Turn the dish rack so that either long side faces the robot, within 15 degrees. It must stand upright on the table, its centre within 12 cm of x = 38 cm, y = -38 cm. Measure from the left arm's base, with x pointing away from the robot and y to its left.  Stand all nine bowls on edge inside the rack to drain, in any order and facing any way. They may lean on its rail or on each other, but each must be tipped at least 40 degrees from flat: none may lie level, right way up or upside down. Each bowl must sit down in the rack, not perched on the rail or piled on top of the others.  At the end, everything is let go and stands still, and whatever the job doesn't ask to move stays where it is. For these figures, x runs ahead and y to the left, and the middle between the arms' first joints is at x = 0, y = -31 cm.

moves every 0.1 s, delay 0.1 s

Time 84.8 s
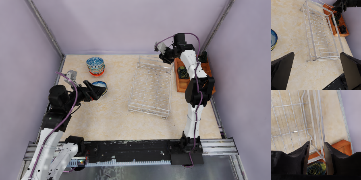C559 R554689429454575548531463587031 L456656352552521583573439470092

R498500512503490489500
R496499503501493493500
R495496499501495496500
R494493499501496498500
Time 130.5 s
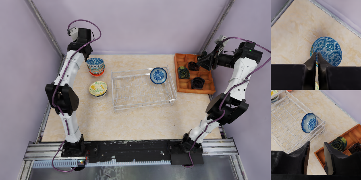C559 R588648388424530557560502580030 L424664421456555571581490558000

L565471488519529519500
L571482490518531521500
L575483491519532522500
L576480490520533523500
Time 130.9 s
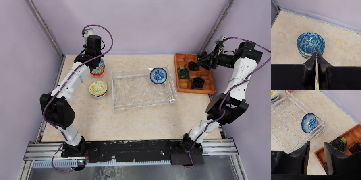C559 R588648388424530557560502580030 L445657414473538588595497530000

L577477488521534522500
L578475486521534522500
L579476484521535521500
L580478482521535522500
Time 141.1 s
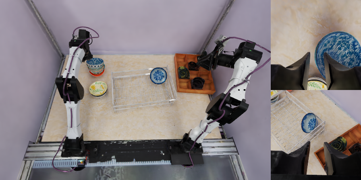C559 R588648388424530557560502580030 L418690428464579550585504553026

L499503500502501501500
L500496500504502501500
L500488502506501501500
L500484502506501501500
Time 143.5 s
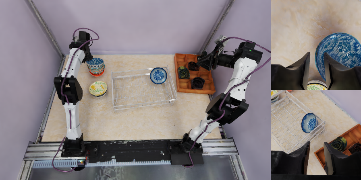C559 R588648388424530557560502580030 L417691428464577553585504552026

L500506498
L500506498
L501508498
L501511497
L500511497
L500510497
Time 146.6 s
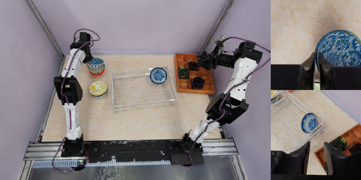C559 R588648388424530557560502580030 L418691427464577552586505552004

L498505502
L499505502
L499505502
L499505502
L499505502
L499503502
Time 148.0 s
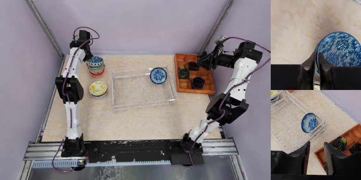C559 R588648388424530557560502580030 L418689430464576554585504552004

L510456489503505501497
L515450486505507502498
L525447479508511503497
L532433475513514504497
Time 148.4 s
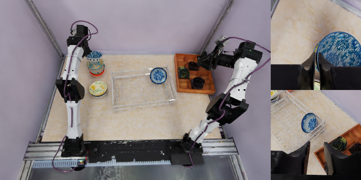C559 R588648388424530557560502580030 L418680431464573558586502551004

L547418471521519505498
L556405477530523505498
L564414481533526506498
L568429484532528507498
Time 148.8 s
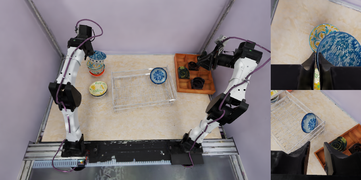C559 R588648388424530557560502580030 L430666421471566570593503535004

L574449487529531509498
L579461487527532511498
L583465486527534512498
L586462484528535511498
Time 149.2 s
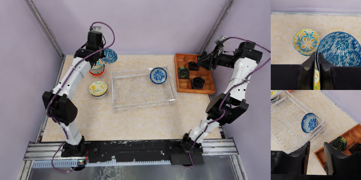C559 R588648388424530557560502580030 L452658415489549587599509507004

L587457482529536510498
L586453480529537509498
L587452478529537508498
L587453476528538509498
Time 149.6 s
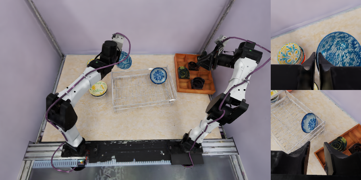C559 R588648388424530557560502580030 L477657410515535592594524476004

L585457474528537508498
L585463473527537508498
L580477473524534508498
L577491474521532508498
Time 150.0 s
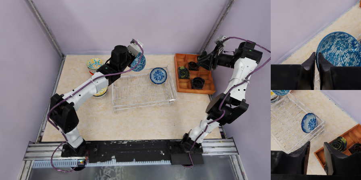C559 R588648388424530557560502580030 L501649404542520589579540454004

L570507476518528507498
L564516476516525506498
L556523476514522504498
L551524475514519502498
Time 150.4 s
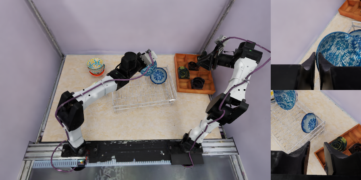C559 R588648388424530557560502580030 L519655399560516578561554442004

L548524475514518500498
L547524475513517498498
L544520476513516497498
L541516477512515496498
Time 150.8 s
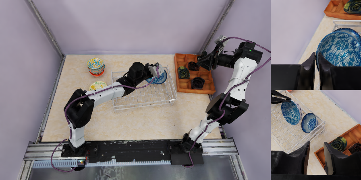C559 R588648388424530557560502580030 L531669395569516571550560438004

L535509478512513496498
L531504480511512495498
L525497482510510495498
L521494484509509495498
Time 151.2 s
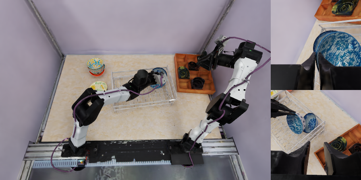C559 R588648388424530557560502580030 L539679392574515566544564437004

L515490485507508495498
L512488486506507495498
L511488486505507495498
L510489487505506496498
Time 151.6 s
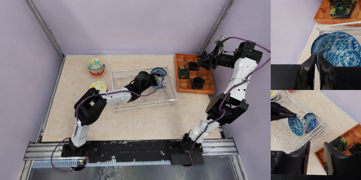C559 R588648388424530557560502580030 L541680391575512565543566438004

L510490486504506496498
L510490486504506496498
L509491488504506497498
L507490491503504497498
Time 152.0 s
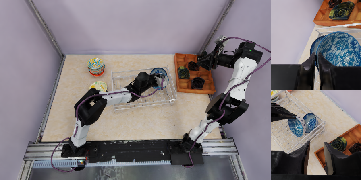C559 R588648388424530557560502580030 L542680389577510563542566438004

L503489497503502497498
L499492500
L498494502
L497497502
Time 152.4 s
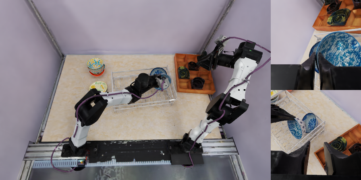C559 R588648388424530557560502580030 L544678387579507560541567438004

L498497501
L498497501
L498497501
L498498501
L498498501
L499498500
L499498500
L499498500
L499498500
L499498500
L499498500
L499498500
L499498500
hold
L500498499
L499501500
L499506501501501500498
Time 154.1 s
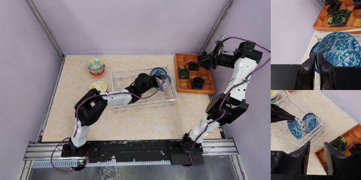C559 R588648388424530557560502580030 L544677387579506560542567438004

L499514503
L500519504503501500498
L502519508503501499498
L504521510503501499498
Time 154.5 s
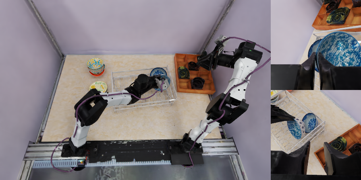C559 R588648388424530557560502580030 L543679387579507560541567438004

L504524511
L505530512
L505531511
L506529510
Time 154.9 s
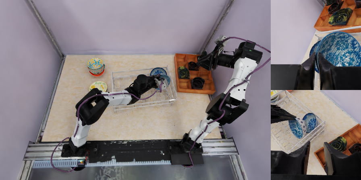C559 R588648388424530557560502580030 L543680388579504561542568440004

L506526510
L506523510
L506521510
L506518510
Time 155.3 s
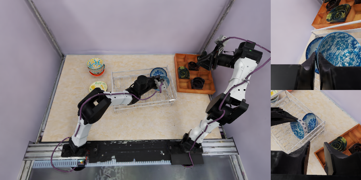C559 R588648388424530557560502580030 L544684389580505560541568439004

L505516509
L505516509
L504516509
L504515509
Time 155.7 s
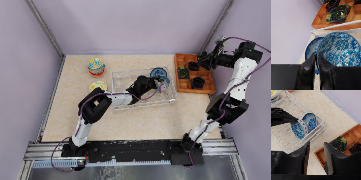C559 R588648388424530557560502580030 L544684389580505560542568439004

L504515509
L503515508
L501512506
L500508503
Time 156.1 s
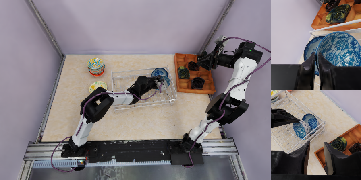C559 R588648388424530557560502580030 L545687391580504559542568440004

L499505502
L499504501
L499504500
L499504500
L499504500
L500504500
L500504500
L500504500
L500504500
L500504500
L500504500
L499504499499500501523
L499503499499500501523
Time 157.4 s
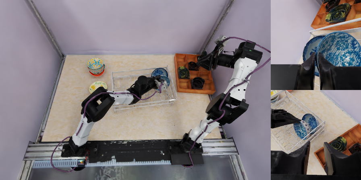C559 R588648388424530557560502580030 L545687392580503559541568440005

L499503499499500501520
L500503498
L501503497
L501503498
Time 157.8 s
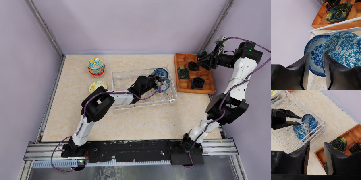C559 R588648388424530557560502580030 L545687392580504560541569440026

L501503498
L501502498
L501501498
L501501498
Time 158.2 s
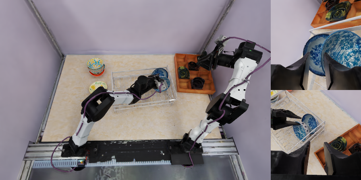C559 R588648388424530557560502580030 L545688392580505560541569440026

L501500498
L500498497
L500497495
L499493491
L498488488
L494482484498498498500
L489474482496497497500
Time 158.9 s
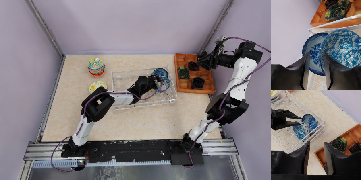C559 R588648388424530557560502580030 L545689391580506560540569440026

L478465485493493494500
L469458491491490491500
L455463501486486489500
L445472508481483488500
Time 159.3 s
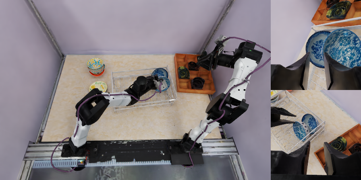C559 R588648388424530557560502580030 L540682388576507564546564438026

L432485516477480487500
L421493524474477486500
L416498526472476486500
L417500525471476485500
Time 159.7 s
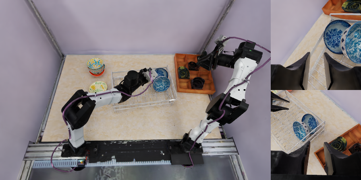C559 R588648388424530557560502580030 L521676393564512576564546438026

L419501522471477485500
L420503519471477485500
L421504518471478485500
L423501517471479484500
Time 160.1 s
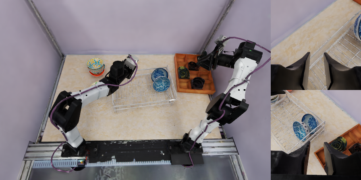C559 R588648388424530557560502580030 L495677403545526585583522449026

L425494518473479483500
L428490517474480482500
L430491514474480482500
L432495513473481482500
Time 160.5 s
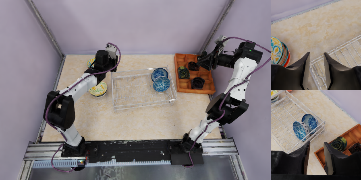C559 R588648388424530557560502580030 L468676412527542586595499470026

L436507512472482484500
L439520512471484485500
L443531508471486486500
L447531506473487487500
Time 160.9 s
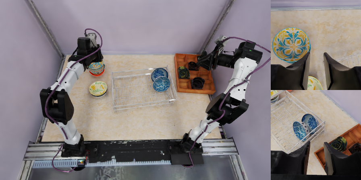C559 R588648388424530557560502580030 L445673421516555582598481494026

L451529504477489488500
L455526505480490488500
L461525503483492489500
L465524503485493490500
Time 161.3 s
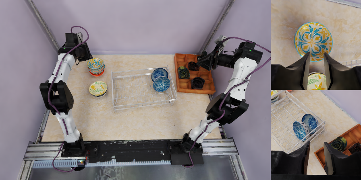C559 R588648388424530557560502580030 L426680425511569572595472513026

L473521501487495492500
L478518501489496493500
L486513499492498494500
L491510498494499494500
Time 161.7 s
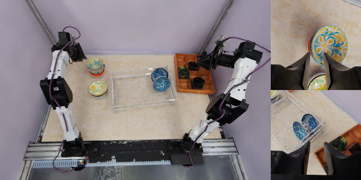C559 R588648388424530557560502580030 L415686428509575565592469523026

L496506496495500495500
L500503497497500496500
L502502497498500497500
L502502497498500497500
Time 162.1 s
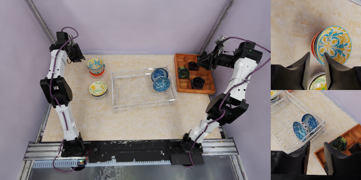C559 R588648388424530557560502580030 L413688428510577563591468525026

L502502497498500497500
L502502497498500497500
L502501498
hold
